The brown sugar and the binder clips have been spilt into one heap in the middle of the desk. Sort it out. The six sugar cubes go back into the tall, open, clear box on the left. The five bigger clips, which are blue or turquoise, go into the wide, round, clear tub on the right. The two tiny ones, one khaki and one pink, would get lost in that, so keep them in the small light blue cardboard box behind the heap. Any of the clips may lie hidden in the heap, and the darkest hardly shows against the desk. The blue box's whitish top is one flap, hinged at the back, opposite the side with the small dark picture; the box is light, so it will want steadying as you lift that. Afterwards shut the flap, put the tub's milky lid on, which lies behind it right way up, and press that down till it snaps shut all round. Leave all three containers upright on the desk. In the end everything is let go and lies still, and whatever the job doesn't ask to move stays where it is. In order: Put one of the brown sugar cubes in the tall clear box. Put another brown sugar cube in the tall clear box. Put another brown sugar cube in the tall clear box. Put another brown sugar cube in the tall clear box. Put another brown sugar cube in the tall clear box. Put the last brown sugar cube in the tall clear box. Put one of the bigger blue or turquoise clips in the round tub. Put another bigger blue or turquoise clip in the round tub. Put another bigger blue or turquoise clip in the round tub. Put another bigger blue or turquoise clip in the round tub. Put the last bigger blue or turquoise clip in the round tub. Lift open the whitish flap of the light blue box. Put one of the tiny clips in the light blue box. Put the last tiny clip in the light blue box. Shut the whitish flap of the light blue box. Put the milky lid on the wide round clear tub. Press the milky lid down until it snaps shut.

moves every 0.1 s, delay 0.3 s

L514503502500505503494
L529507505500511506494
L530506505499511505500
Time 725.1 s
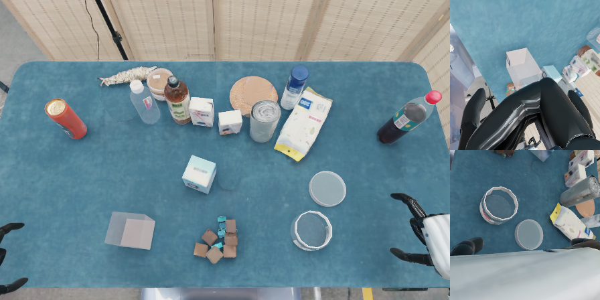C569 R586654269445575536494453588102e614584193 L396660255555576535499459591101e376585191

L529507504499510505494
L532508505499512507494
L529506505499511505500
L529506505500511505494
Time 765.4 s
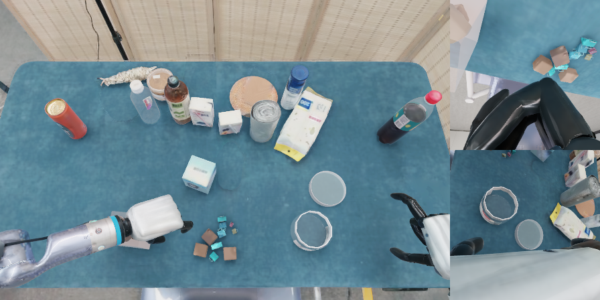C569 R586654269445575536494453588102e614584193 L472683266515592463594498535040e402582244

L534514491499509508505
L533515492500510508505
L531514492499509507500
L520508495500506504500
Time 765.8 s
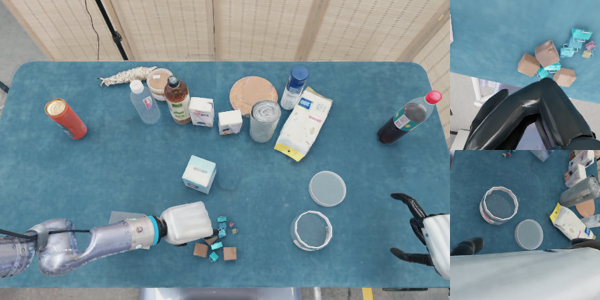C569 R586654269445575536494453588102e614584193 L485689264499593463597510522042e412584250

L516506495500504503505
L515508496500504504505
L517506495499505504500
L514505495500504503500
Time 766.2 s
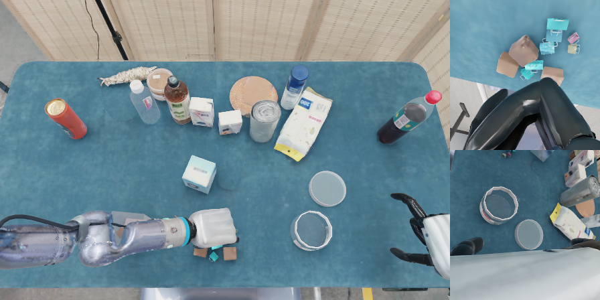C569 R586654269445575536494453588102e614584193 L493694263489592463597518514044e422586254

L510505497501504503500
L508504496
L508503498501503501500
L507503497500503501500
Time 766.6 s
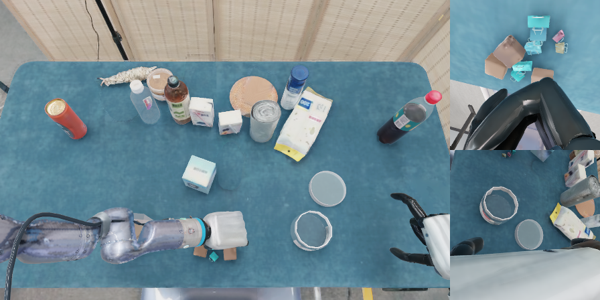C569 R586654269445575536494453588102e614584193 L499696261483591463597522509045e428587256

L507502497500502502500
L506503498501503502500
L506502496
L503502498
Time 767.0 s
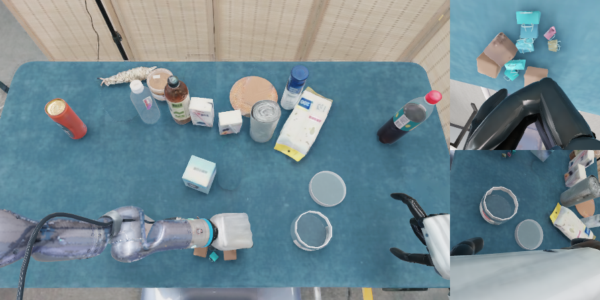C569 R586654269445575536494453588102e614584193 L501697261479591465597524506045e431588256

L502501498e506498501
Le506497501
hold
hold
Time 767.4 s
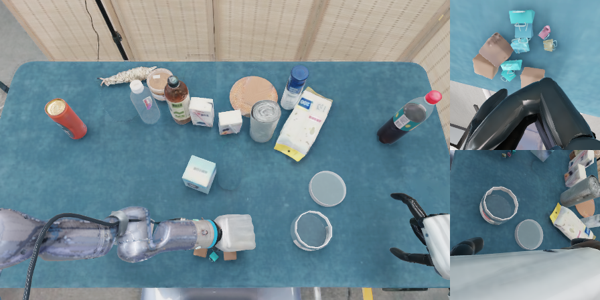C569 R586654269445575536494453588102e614584193 L502698261479591465597525506045e433588256

hold
L501507495
L501512492
L500513489
L499510492
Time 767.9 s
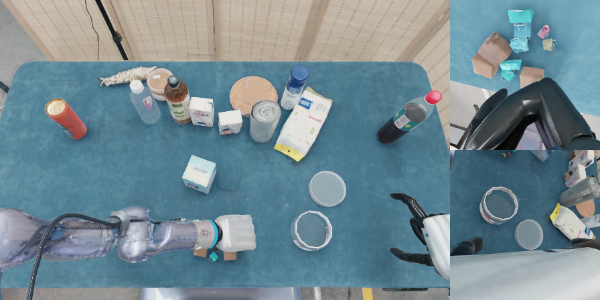C569 R586654269445575536494453588102e614584193 L503699260478592466597525504045e434589256

L499509496
L500508499
L499507499
L499507499
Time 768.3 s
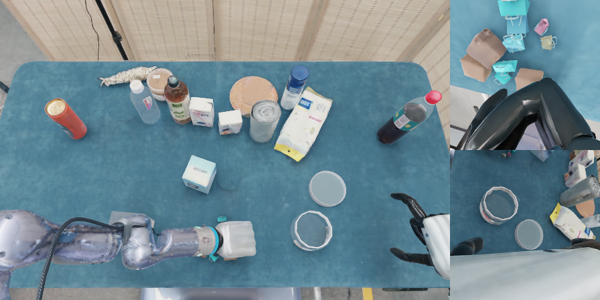C569 R586654269445575536494453588102e614584193 L503703257478591465597525505045e435592256

L499507500
L499506499499500500487
L499505499499500500487
L499503500501501500461
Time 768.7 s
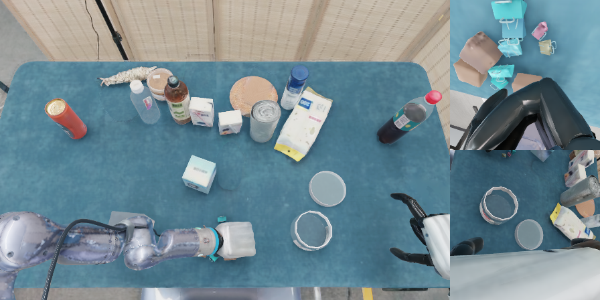C569 R586654269445575536494453588102e614584193 L503706258479591465597525505045e435595256

L500502499500500500466
L499501499499499500472
L499501499500500500472
L499501499500500500472
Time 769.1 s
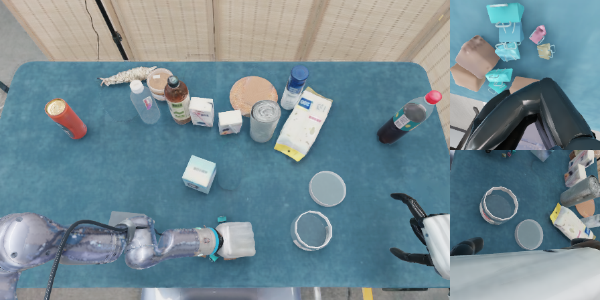C569 R586654269445575536494453588102e614584193 L503707258479591465597524505033e435596256

L499501499
hold
hold
hold
